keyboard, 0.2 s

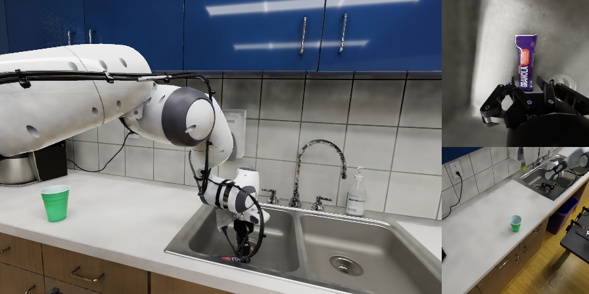R 104 531 742, 0 100 0, -8 0 100, 62. Camera 421, 1 15 99, 100 -5 0

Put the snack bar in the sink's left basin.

> r27 z25
